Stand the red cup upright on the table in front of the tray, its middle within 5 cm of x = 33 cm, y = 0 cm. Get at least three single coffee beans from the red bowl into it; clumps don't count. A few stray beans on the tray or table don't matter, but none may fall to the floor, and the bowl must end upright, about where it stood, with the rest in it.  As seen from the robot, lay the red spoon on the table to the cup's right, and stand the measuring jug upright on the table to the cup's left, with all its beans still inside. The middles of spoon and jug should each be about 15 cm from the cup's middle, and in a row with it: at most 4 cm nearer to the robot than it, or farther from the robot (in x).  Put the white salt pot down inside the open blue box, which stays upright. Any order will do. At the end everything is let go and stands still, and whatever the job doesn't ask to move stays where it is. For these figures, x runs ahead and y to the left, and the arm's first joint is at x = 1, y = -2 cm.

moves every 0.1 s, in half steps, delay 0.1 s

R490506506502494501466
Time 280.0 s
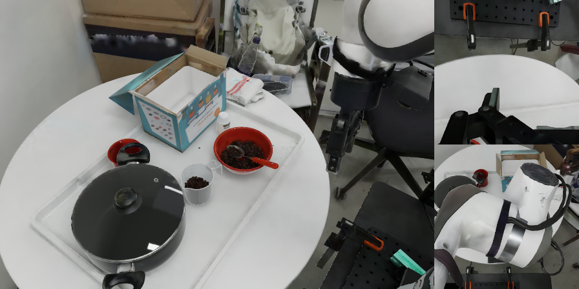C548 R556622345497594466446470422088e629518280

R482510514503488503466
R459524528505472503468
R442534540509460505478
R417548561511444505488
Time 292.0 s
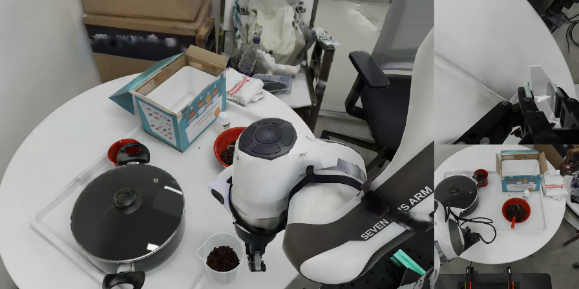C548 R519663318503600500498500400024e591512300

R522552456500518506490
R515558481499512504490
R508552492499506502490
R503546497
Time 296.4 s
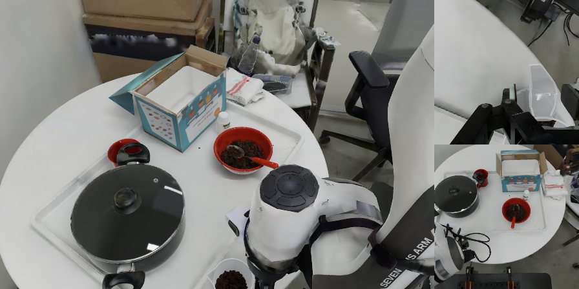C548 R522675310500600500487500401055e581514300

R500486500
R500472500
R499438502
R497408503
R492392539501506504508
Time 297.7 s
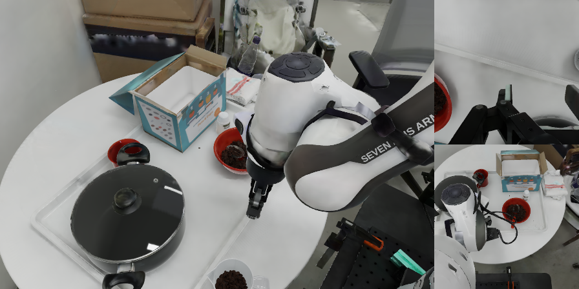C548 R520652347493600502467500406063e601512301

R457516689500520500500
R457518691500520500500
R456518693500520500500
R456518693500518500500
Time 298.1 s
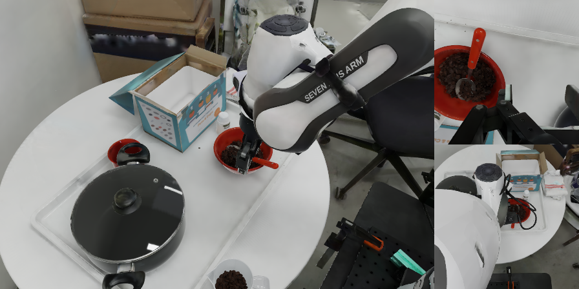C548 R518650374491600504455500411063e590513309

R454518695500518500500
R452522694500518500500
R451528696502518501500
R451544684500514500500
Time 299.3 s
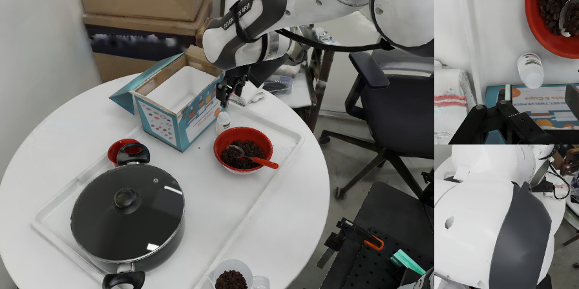C548 R510656431492599508439501421063e563533335

R471522507
R474524505
R476524504
R480524505
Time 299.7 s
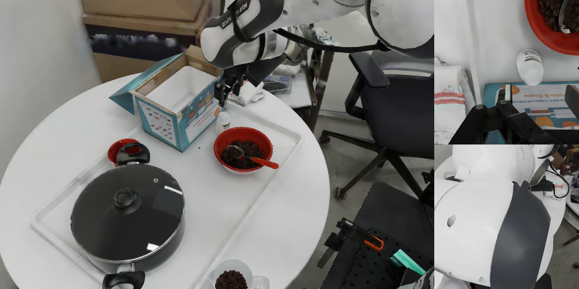C548 R509657432491599508439501420063e562534336

R486518507
R492510506
R497502503
R500496500
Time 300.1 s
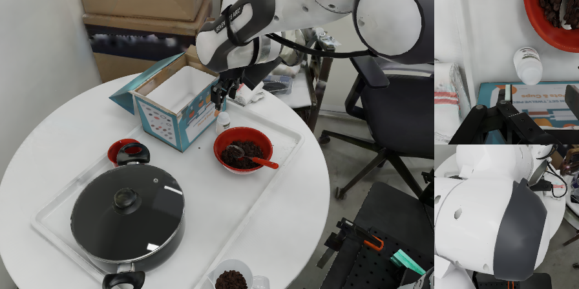C548 R507660433490599507441500420063e561536337

R502494499
R503494497
R503494495
R502496494
R502496494
R502496494
R502496494
R502496494
R502496494
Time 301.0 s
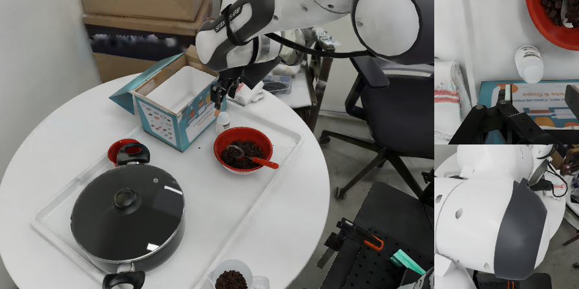C548 R506660433490599507441500420063e560536337

R503498495
R503500495
R503502495
R503502497
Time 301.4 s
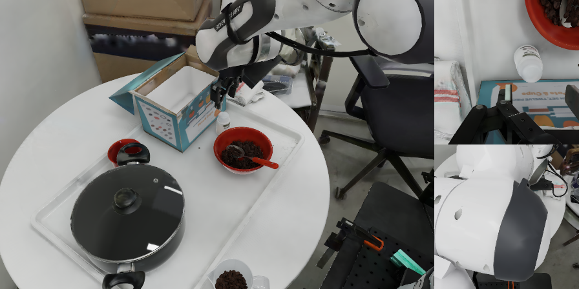C548 R506659433490599507441500420063e561536337

hold
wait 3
R499512502
R499522504
R497546505
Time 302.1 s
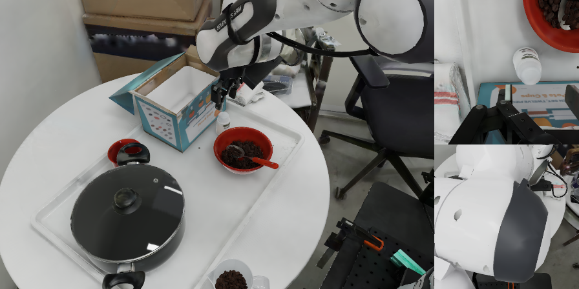C548 R507660432490599506441499420063e561536337

R495568511
R493584517
R492590521
R491578525
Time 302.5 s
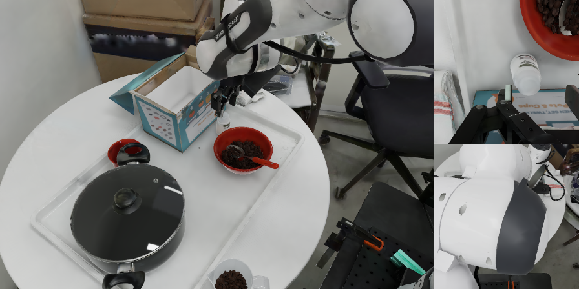C548 R507666431491599506441499420063e559538339

R489562526
R486542527
R484530529
R486522527
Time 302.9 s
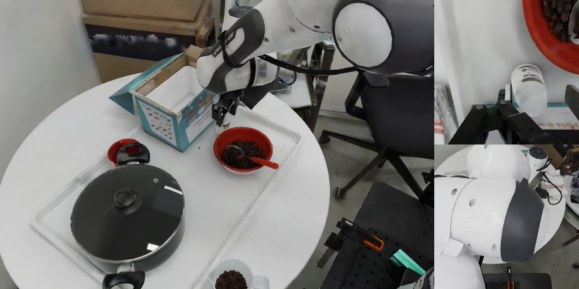C548 R507674430491599506440499420063e557542341

R486516527
R489516526
R489514526
R489514524
R489516524
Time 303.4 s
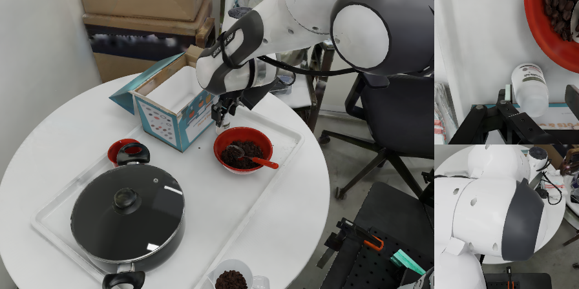C548 R507675431491599506440499420063e557543342

R490514522
R491512516
R495508509
R497502503
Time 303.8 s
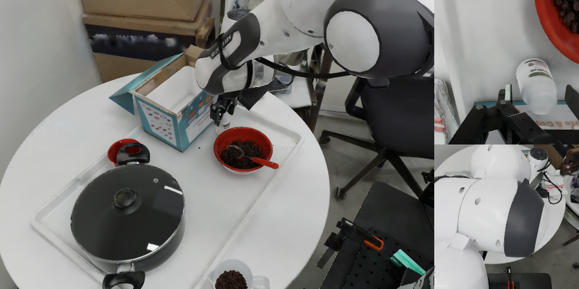C548 R506677434490599507441500420063e556545343

hold
R501494498
R501494496
R502496494
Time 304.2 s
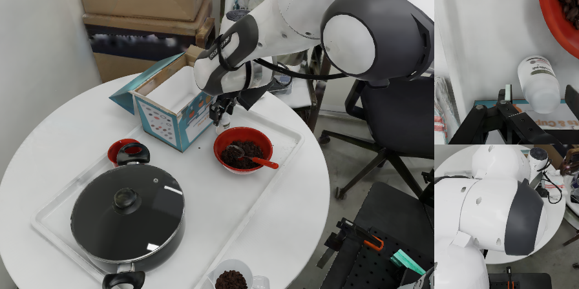C548 R505677434490599507441500420063e556546344

R503496495
R503496495
R503496495
R503496495
R503496495
R503496495
R503496495
R503498495
R503498495
R503500495
R501500496
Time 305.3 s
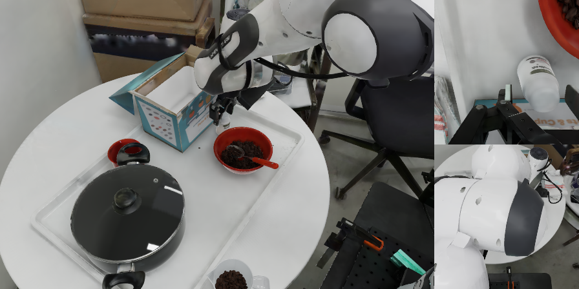C548 R505677434490599507441500420063e556545343

hold
hold
hold
hold
R500500500500502500460
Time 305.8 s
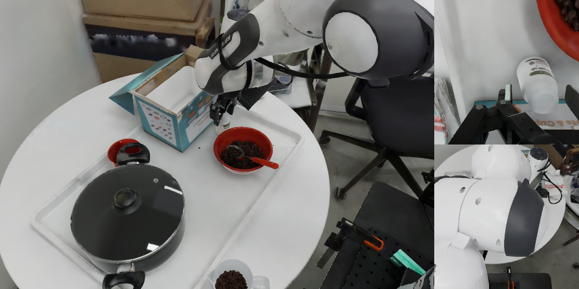C548 R506677434490599507440500420063e556545343

R500500500500502500460
R500500500500502500460
R500500500500502500460
R500500500500502500460
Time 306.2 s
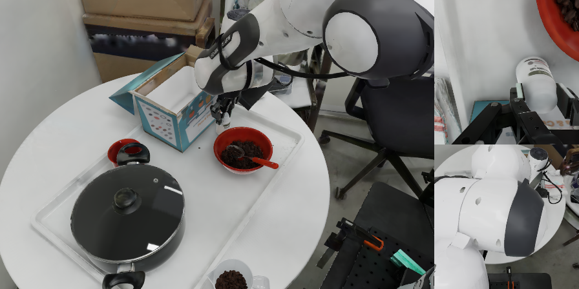C548 R506677434490599507440500420039e556545343

R500500500500502500463
R500500500500502500463
R500500500500502500463
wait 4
R500488500
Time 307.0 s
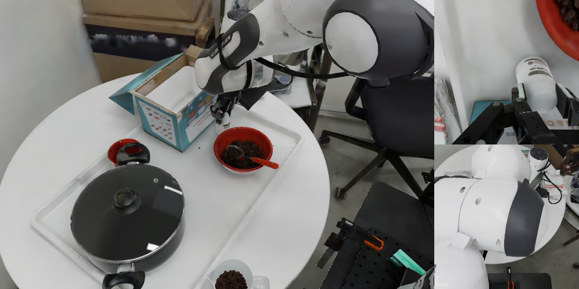C548 R506677434490599507440500420037e556545343

R501474498
R502454499
R505438497
R507444496
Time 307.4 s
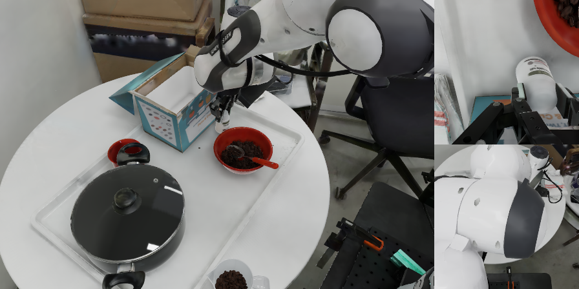C548 R505673434489599508440499420037e557544343

R510454494
R510474494
R511490497500498494490
R511498499500498494490
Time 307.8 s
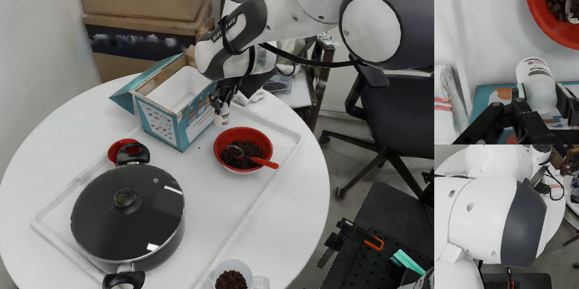C548 R505667434487599507439498421037e559540340

R510502501500498494490
R510500501500498494490
R510500503502498494490
R507500504502498494490
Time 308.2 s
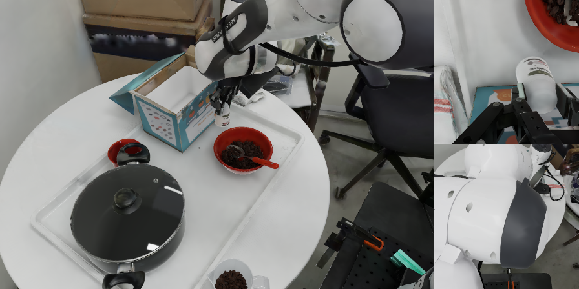C548 R505667433488599507439498420037e559540340

R503500503
hold
hold
hold
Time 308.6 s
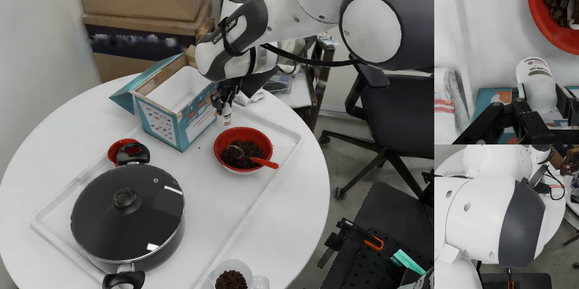C548 R506667433490599507440500420037e559540340

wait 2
R499486502
R499474502
R500442500
R498412499
R499374498
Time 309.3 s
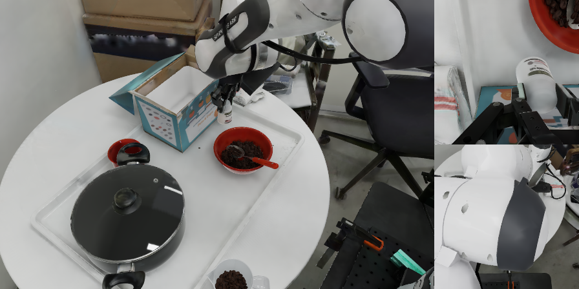C548 R506663434491599507440501420037e560538338

R497348497
R490330497
R484324500499498502490
R440358515499496502490
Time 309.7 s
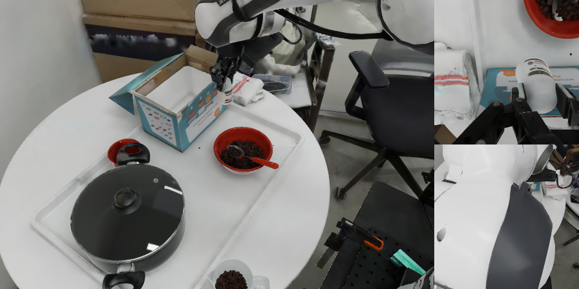C548 R506642434491599507440501420037e564531333

R401396529
R361452548500494500490
R334498561501494498490
R342568563501494498490
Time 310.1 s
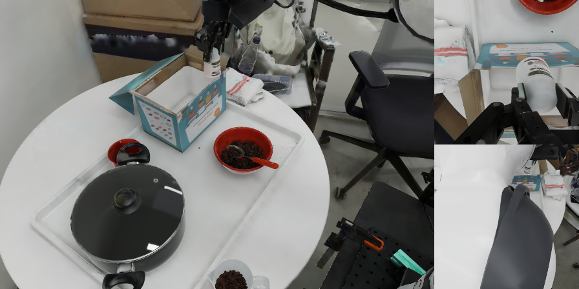C548 R495622435489599507441499419037e564531332

R361622564
R404666551
R438684539
R460682535498500506490
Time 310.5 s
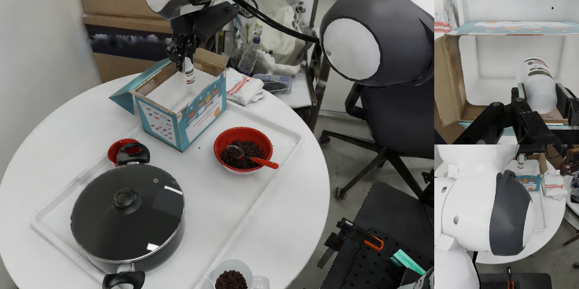C548 R479637440494600507443502418037e553545340

R471672530499500510490
R473644524501500511490
R472622519501498513490
R473592517501498513490
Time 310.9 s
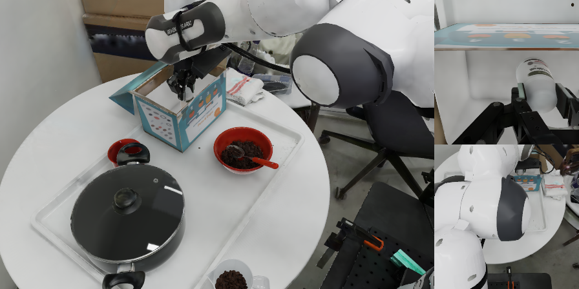C548 R478662442495600507443503418037e548557345

R471572515499498512490
R473552516499498512490
R475542516499498512490
R475534516501498513490
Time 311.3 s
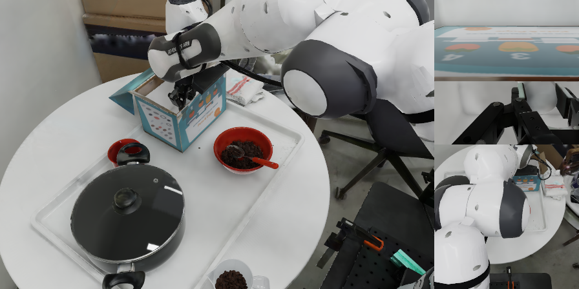C548 R478672442495600507442503418037e546562347

R475530516501498513490
R475524514499498512490
R478518513499498510490
R478514513499498510490
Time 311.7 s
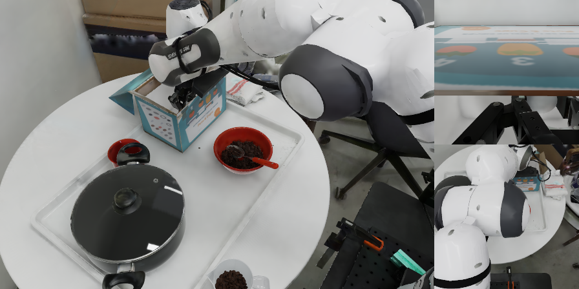C548 R478674442495600507442503418037e546564347

R478512513499498510490
R478514511499498510490
R480514511499498510490
R483514510499496510490
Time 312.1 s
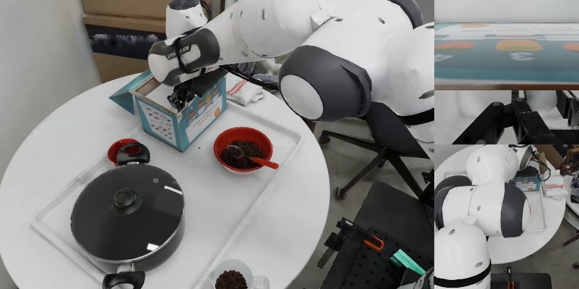C548 R477674442494600507442502419037e546565348

R489510510500496506490
R494506507
R495502505
R496504501
